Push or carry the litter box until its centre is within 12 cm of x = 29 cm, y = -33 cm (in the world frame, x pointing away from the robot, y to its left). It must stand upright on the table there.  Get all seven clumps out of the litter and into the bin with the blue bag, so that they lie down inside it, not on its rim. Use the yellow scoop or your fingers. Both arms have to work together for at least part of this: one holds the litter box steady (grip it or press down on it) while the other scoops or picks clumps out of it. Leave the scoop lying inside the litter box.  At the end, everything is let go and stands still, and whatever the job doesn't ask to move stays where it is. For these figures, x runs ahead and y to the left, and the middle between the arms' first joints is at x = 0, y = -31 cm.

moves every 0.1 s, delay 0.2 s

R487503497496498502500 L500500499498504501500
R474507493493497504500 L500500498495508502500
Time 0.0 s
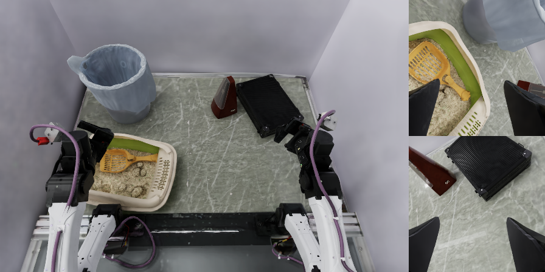C558 R581675364510535593591535477088 L421673352468548581555439558088

R462509490489495505500 L500500497493511503500
R461506488488498506500 L501499496492514504500
R466500488489501507500 L504495497493517504500
R482494493493505505500 L505491498496515504500
R483495493493506506500 L506490498497515504500
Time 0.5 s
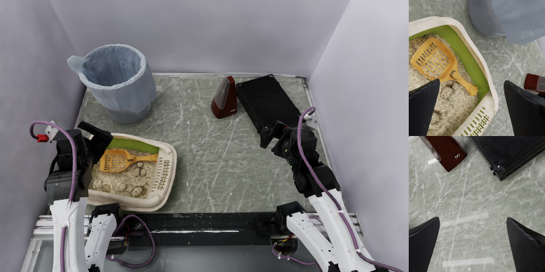C558 R567682361496548588592535485088 L419675351473555579560445559088

R480495492492505506500 L506491498496516505500
R468495490491502507500 L504490497495517505500
R476494493494502506500 L502491498497513504500
R478495494493503506500 L503491497496514505500
R476496493492503506500 L504492496496515505500
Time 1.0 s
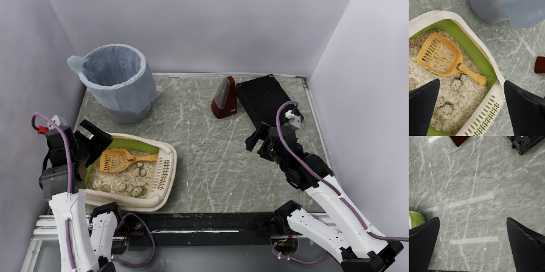C558 R551685356487562578591538485088 L420675349484561577571453552088

R466493491491501507500 L503490496495516506500
R473492494494501506500 L501491498497512505500
R474495494493501506500 L502493497497513505500
R472495493492500507500 L502493496497514506500
R461495491490498508500 L501491495496515507500
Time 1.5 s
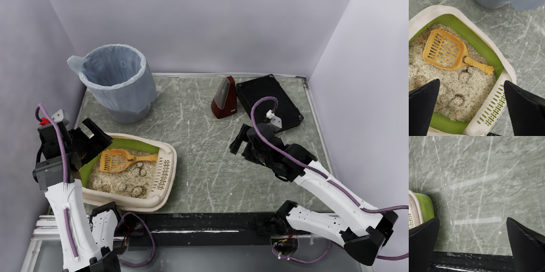C558 R541688353483571568590539482088 L420676348493567574580460545088

R468494492492498507500 L501490497498512505500
R468495491492498508500 L501492497497512505500
R466494490491497509500 L501493496497513506500
R457494489489496509500 L501492495496515507500
R465494492491496507500 L501491497498512506500
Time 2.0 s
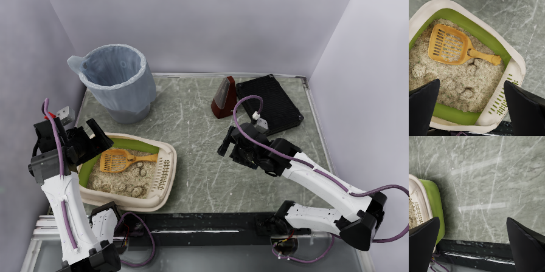C558 R529691349477578558589541481088 L420676347499572570588467535088

R465494491491496508500 L501492496497512506500
R464494491490496509500 L501493495497512506500
R455494489489495510500 L501492495496514507500
R463493492492496508500 L501492496498511505500
R461493492491495509500 L502493496497512506500
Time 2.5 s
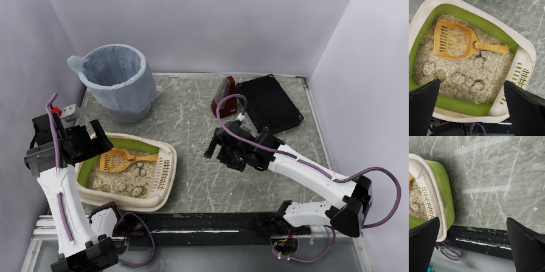C558 R516694345469584544588543481088 L420676345503577564594476525088

R458491493491495510500 L502493495497513507500
R449492492490494511500 L502492495497515508500
R459492494493496509500 L501493497498512507500
R459494492492495509500 L500494496498512507500
R458493493492495510500 L500494495497512508500
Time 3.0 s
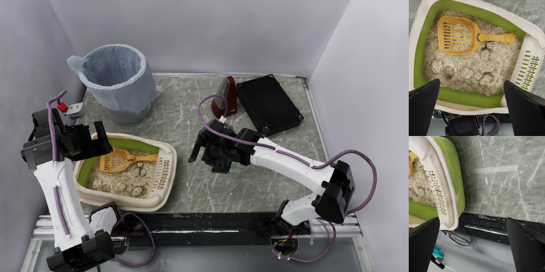C558 R502698341462588529588544482088 L420676344506580559598483512088

R452493494491495510500 L499493494497512509500
R459494495493496509500 L498493495498510508500
R465495495494496508500 L498495495498509508500
R471494498496498508500 L497494496498508507500
R472494500497498508500 L498494497499507507500
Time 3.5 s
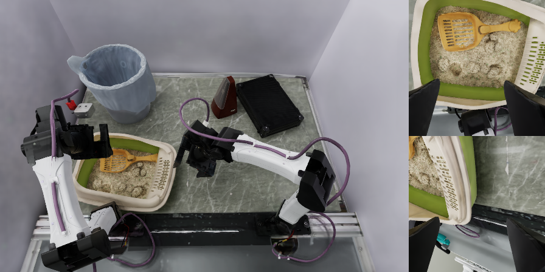C558 R491701338457588518587546482088 L421676343508583555600490500088

R473495501498499507500 L498493497499506506500
R476494500498499506500 L498494497500505505500
R478491501499499506500 L498493497500504505500
R479489502499499506500 L498493498500504504500
R481490502500499506500 L498493498500503504500
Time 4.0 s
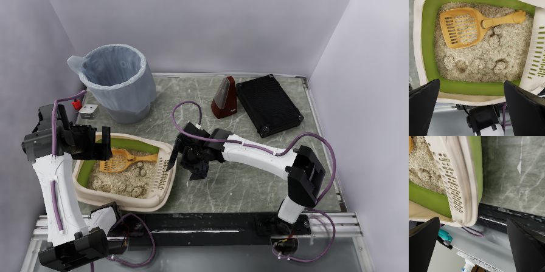C558 R485705337454588512586547482088 L420676342507585552600496493088

R481491502499499506500 L498493499500503504500
R482492501499500505500 L498493499500503503500
R485490502500500505500 L499492499501502503500
R487488502500500505500 L499492499
R489486503501500505500 L499493499
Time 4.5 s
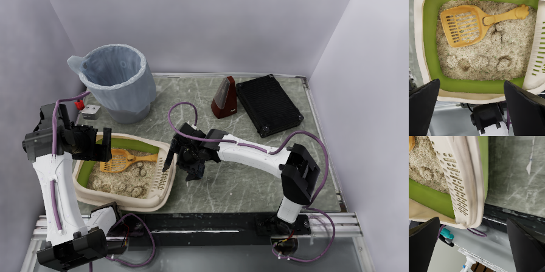C558 R481706337453588510586548482088 L420676342507586550599498489088

R490487503501501505500 L499494499
R490487503501501504500 L499496499
R490487503501501504500 L500498499
R492488503501500504500
R495493501
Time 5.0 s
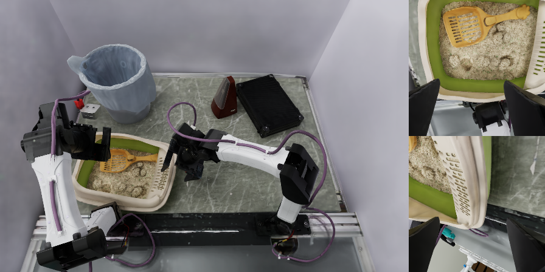C558 R480705337451587510585550482088 L420674342506586551599500488088

R498498500
hold
hold
R494514503500501499500 L505500500
R487527505500502499500 L510501500
R483535506 L513501500
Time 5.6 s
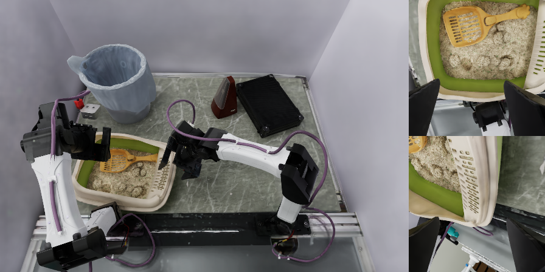C558 R478703337449585510583552483088 L420674341506586551599500488088

R483536506 L515502500500499499500
R486532505 L515503500500497499500
R490525505 L517504501499497499500
R493522504 L518505501499496498500
R497518502 L516506502499495498500
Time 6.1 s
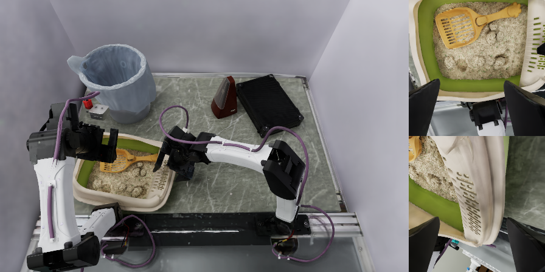C558 R471714339449585509583552481088 L427673341508585552598502482088

R500515501 L513507503499494499500
R502513501 L510507503499494499500
R504512501 L505507504500494499500
R505512501501502497500 L504507504500494499500
R506512500500502497500 L505507505500494500500
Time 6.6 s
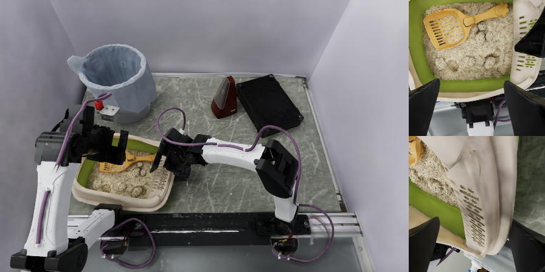C558 R468716339447584510582554482088 L433673340510585551598501480088

R506512500500502497500 L507507505500496500500
R506513500500502497500 L508507505499496500500
R506513500501502497500 L505508505499495499500
R506512500501501497460 L502508505499495500500
R507512500501501497460 L500508506499495500500
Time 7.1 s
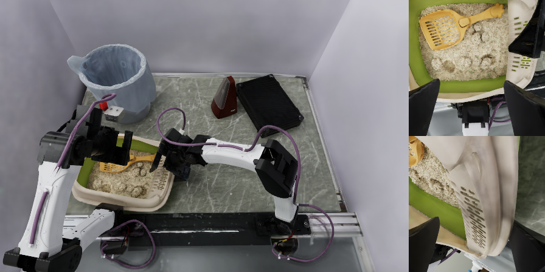C558 R468716340447584510582554481088 L436673340509585551598501481088

R504508501501501498460 L500508506499496500500
R499503502501501501460 L499508506499496500500
R499503502501500500460 L499508506499497500500
R500503502501500500460 L499506505
R500503502 L500503504
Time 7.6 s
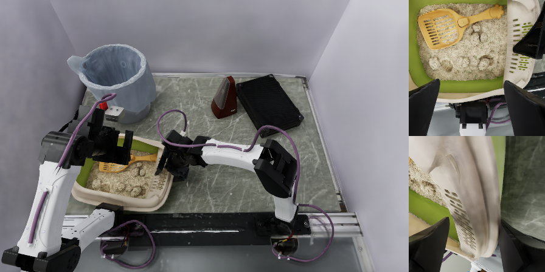C558 R470718339449586510584551481061 L436674340508586551599501484088

R500502502 L501501502
R500502502
R500502502
R500502502
R500502502
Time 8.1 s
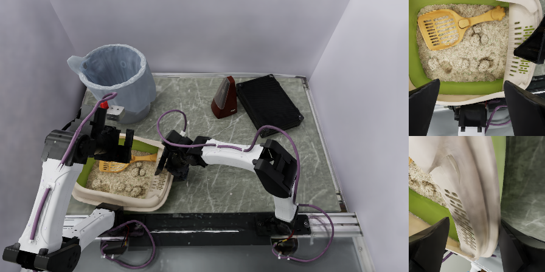C558 R470718339449586510583552481061 L436675341507586551599501486088

R500502502
R500502502
R500502502
R500503502
R500502502
R500502502
R500503502
R500502502
R500502502
R500502502
R505502503 L504500501
R510501504 L508500501
R520501506 L516500503500498500500
R529501506500498499490 L521500506500496500500
R544501509499498498490 L528500509500494500500
R558501512499497495490 L532498513501492500500
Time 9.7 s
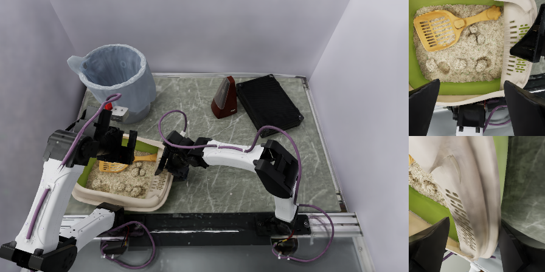C558 R470719339447584511582555482061 L440675341508586551598501482088

R553501512499498494490 L524495513502491499500
R556502514500498493490 L525491516504490498500
R556502513500497493490 L527489517506489497500
R550501509500497493490 L523488514506491497500
R555502510500497493490 L528488514506493497500
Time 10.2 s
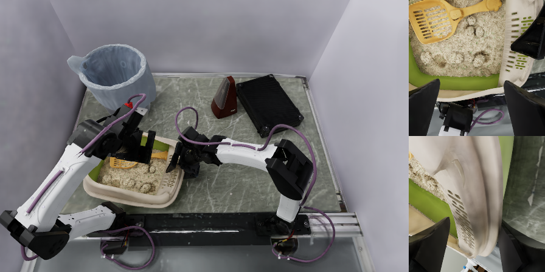C558 R481718342444582509580557483060 L451679342505589546599503484088

R558501510500497493490 L529489515505492498500
R551502506499497493490 L523488514505492498500
R555501507499497493490 L528490514504493498500
R557502507498496493490 L528491513504492498500
R550502503498496494490 L523489513505493498500
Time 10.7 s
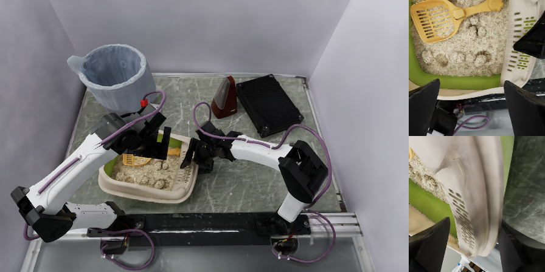C558 R495718347444582509581557486060 L464678345503588547599503487088

R555502503498496493490 L527491512504494499500
R557501503498496494490 L528492512504493499500
R549501499497496494490 L522490512504493499500
R552501499497497493490 L522492511503493500500
R551501498497496493490 L521493509503494500500
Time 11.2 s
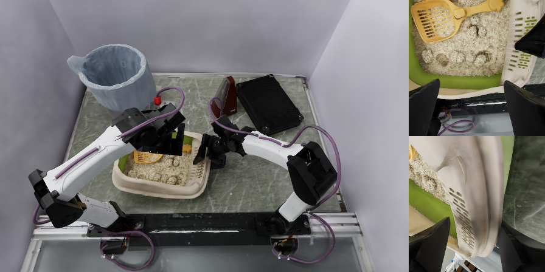C558 R506718352443582508581557489060 L474677348502587549600502491088

R544501495496497494490 L516491509503494500500
R544501494496497494490 L515493508503495500500
R541501492495497494490 L513494507502495501500
R538501491495497494490 L511493506502496501500
R537501491495498494490 L511493506502496501500
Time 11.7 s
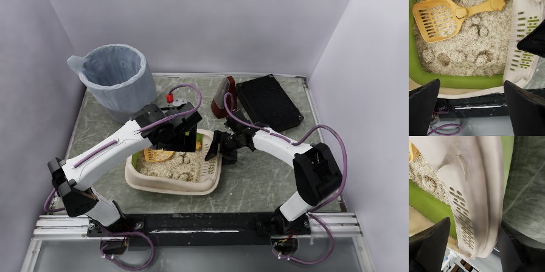C558 R517718356443582508581558492060 L484677351501587550600502495088

R535501490495498493490 L507494506502496501500
R533501490495498494490 L506493505502496501500
R530501489495498493490 L503493505502496501500
R529501489495498493490 L503494505502497501500
R529501489496499493490 L503495505502497502500
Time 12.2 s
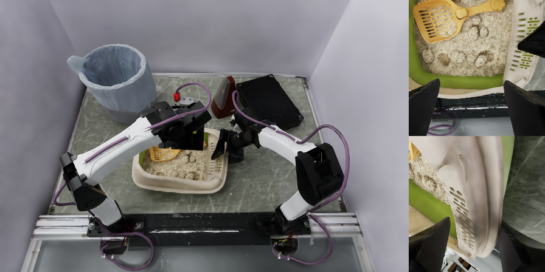C558 R523718357443582507581558493060 L489677352501587550600501497088

R529501490496499494490 L503494505502497502500
R528501490496499494490 L502494505502498502500
R527501489495499493490 L501494504502498502500
R524501488495499493490 L498494503502498502500
R522501488495499493490 L497494503503498501500
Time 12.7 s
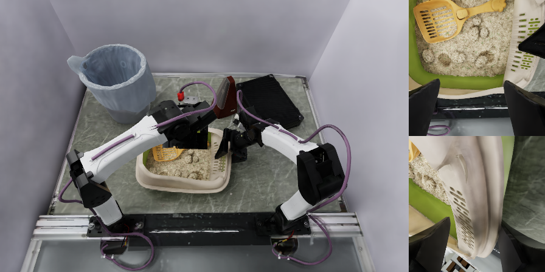C558 R526718358442582506581558494060 L491677352500587550600501498088

R521501489495499494490 L496495503503498501500
R520500489496499494490 L496495503502498501500
R520500489496499494490 L496495503502498501500
R519501489496500494490 L496495503
R519501488495500494490 L498496502
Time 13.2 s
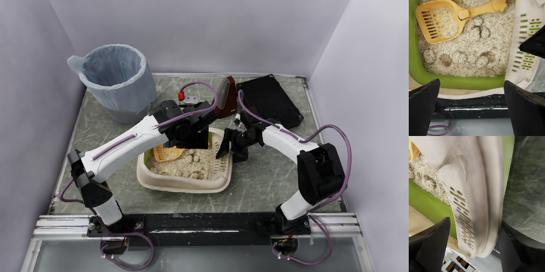C558 R527718358442582506581558494059 L491677353499586550600502498088

R518501488495500494490 L499497501
R516501488495500494490
R514501488495500494490
R511501488495500494490
R508501488495500495490
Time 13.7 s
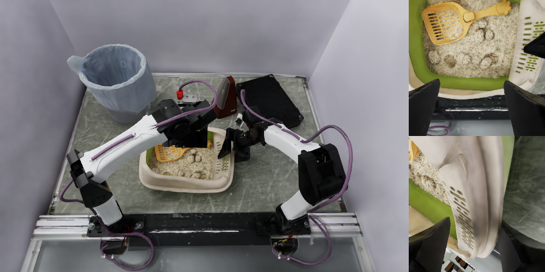C558 R529718358443582507582557495060 L491675353498586552600502500088

R506502489495500495490
R505502490495500496490
R505503491496500496490
R504503492496500496490
R503504493496500497490
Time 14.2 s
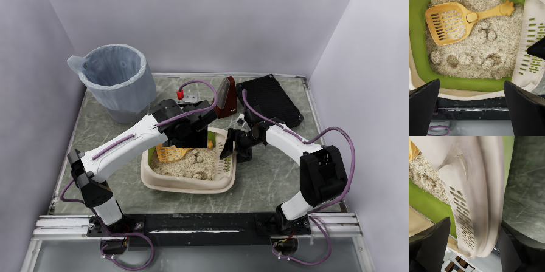C558 R530717357444583506582556494060 L491676353498586552600503500088

R503504494497500497490
R502505495497500498490
R502505495498500498490
R502505496
R502505496
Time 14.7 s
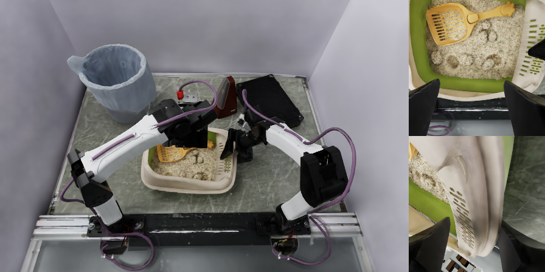C558 R531716356445583505583555493060 L491676353498586552600503500088

R502505496
R502505497
R503505497
R503504497
R503505497
R502504497
R502504497
R503504497
R503504497
R503504497
R502504497
R502504497 L502512503501503500479
R502504497 L503523505502506500479
R503504497 L505537509504512500463
R502504497 L507542511506516499477
R502504497 L510531513507516496484
R502504497 L514528517508517494500
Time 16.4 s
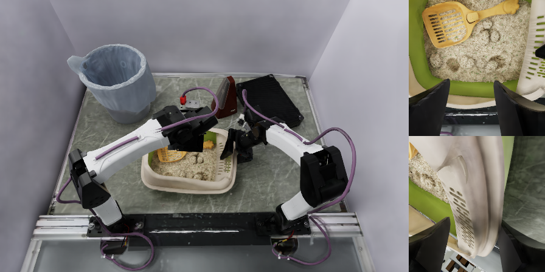C558 R531717356445583505583555493060 L490687353498586551599507492046

R503504497 L516529520509519493500
R502504497 L513527517507517494500
R502504497 L513530516507516494500
R502504497 L514528516507515493500
R502504497 L512530514507515493500
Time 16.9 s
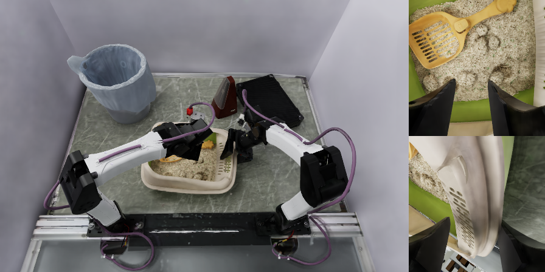C558 R531717356445583505583555493060 L493700357509583555597506475046

R502504497 L510519511506512494500
R502504497 L510513510505509494500
R502504497 L510510509505507494500
R502504497 L506514506503505495500
R502504497 L502517504502504497500
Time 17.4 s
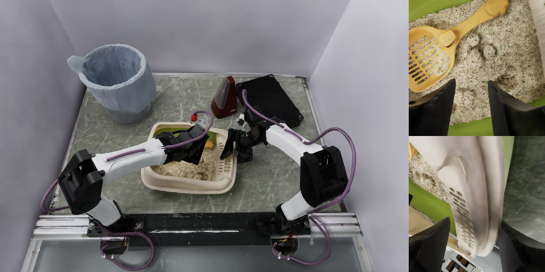C558 R531717356445583505583555493060 L496710360519580557593504464046

R502504497 L501515504501503497500
R502504497 L501514504501503497500
R502504497 L501514503501503498500
R502504497 L500516502500503499500
R502504497 L500516501
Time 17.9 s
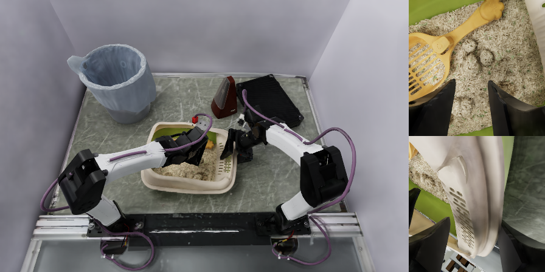C558 R531717356445583505583555493060 L496714361522578558592503461046

R502504497 L500516501
R502504497 L499513500
R503504497 L498510500
R502504497 L498509500
R502504497 L497509500
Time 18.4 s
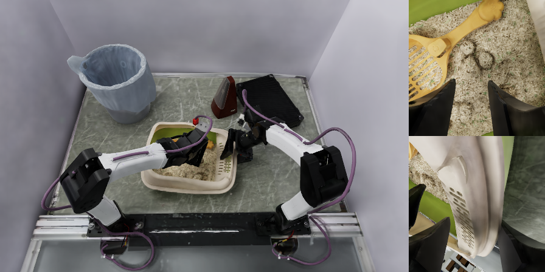C558 R531717356445583505583555493060 L497716361523578558592503461046

R502504497 L497509499
R502504498 L497507499
R502504497 L499503500
R502504498
R502504497
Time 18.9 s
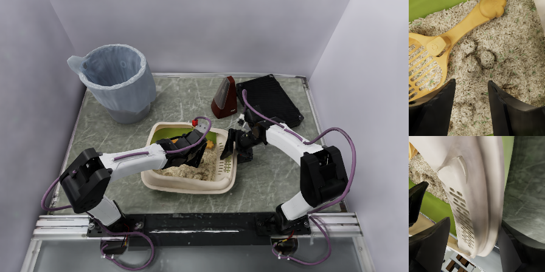C558 R531717356445583505583555493060 L496718361523579557591502460046

R502504498
R502504497
R502504497
R502504497
R502504498 L497505497499497501512
R502504497 L495509493497494501512
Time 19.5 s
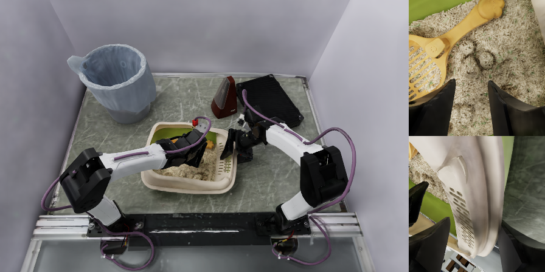C558 R531717356445583505583555493060 L496718361524578557591502459046

R502504498 L494517492496492502509
R502504497 L494523491496491502500
R502504497 L495526493497492502500
R502504498 L496525495499494502500
R502504498 L501516502501496500500
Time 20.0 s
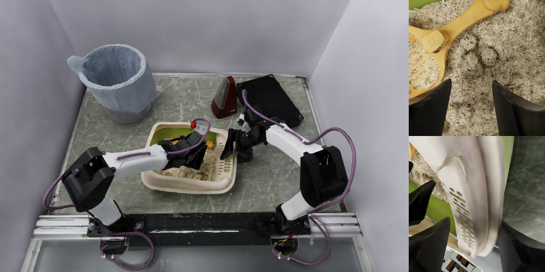C558 R531717356445583505583555493060 L494724359519582554593502464057

R502504497 L504509506502497499500
R502504498 L507503512503497499500
R502504498 L508502513503498499500
R502504498 L508501515502498499500
R502504498 L508497518503498499500
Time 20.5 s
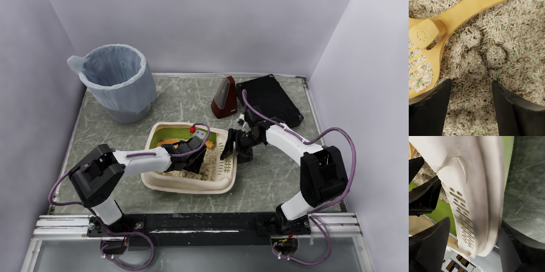C558 R531717356445583505583555493060 L494730359518583553594502466057

R502504498 L507498515
R502504498 L505500511
R502504498 L503500507502499500492
R502504498 L503499505501500501492
R502504498 L501499505501499501494
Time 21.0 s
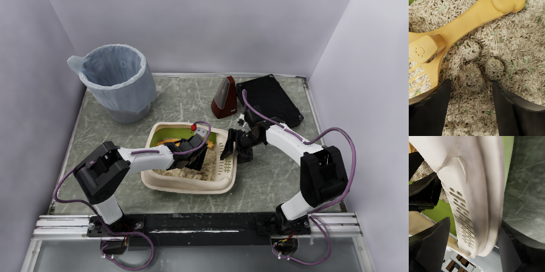C558 R531717356445583505583555493060 L496730362519581555594501467055

R502504498 L500499504
R502504498 L500500504
R502504498 L500499504
R502504498 L499499503501499502481
R502504498 L498499502500499502481
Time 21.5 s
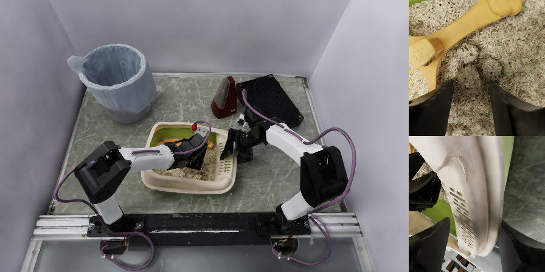C558 R531717356445583505583555493060 L496730363519581555594500467050

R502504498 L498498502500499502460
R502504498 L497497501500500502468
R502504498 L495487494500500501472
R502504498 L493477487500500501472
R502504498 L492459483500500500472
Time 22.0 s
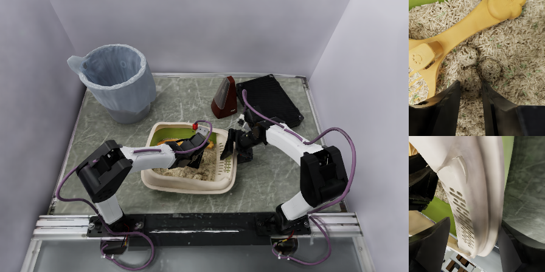C558 R531717356445583505583555493060 L497730364518581555594501467029

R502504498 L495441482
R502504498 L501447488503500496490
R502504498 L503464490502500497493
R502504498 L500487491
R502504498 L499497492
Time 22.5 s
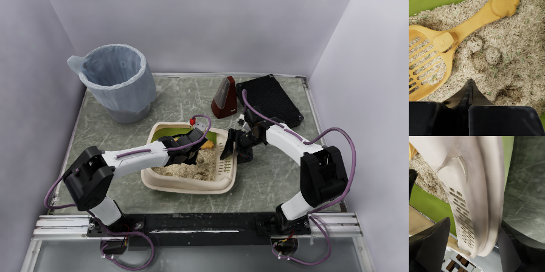C558 R531717356445583505583555493060 L494716361518580557594503467000

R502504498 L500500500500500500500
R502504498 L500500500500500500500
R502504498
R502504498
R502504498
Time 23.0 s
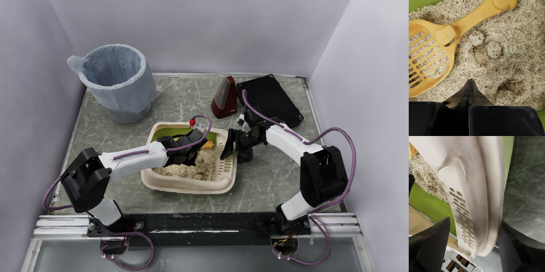C558 R531717356445583505583555493060 L493717359515582555594505467000

R502504498
R502504498 L508495504501498498525
R502504498 L515492507502497498525
R502504498 L515491507502497497522
R502504498 L518495507503496497528
R502503498 L515499505503496497526
R502503498 L517501506503496497518
R502504498 L517500506503496496500
